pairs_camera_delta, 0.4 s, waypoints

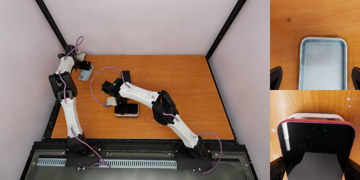R -76 114 866, 4 53 84, 1 -85 53, 71. L -393 -179 1070, 10 6 99, 99 14 -10, 88. Camera 857, -2 -52 -85

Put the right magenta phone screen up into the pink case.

R: position x=+3 y=+9 z=+13 rotation rx=-0.7 ry=+1.0 rz=-0.3 grip=-11 | L: position x=+0 y=+0 z=+0 rotation rx=+0.1 ry=+0.0 rz=+0.0 grip=+1
